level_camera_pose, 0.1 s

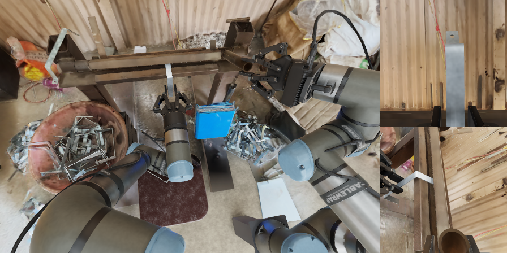R 171 409 324, -73 44 53, 0 -78 63, 32. L -36 598 361, -15 10 98, -99 0 -15, 29. Camera 1286, 6 94 34, 100 -6 0
R543602331427544553500422563032 L491650340485510598401500485029

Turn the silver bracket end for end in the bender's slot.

R542603330427544553499423563031 L491649340486511598401500485029
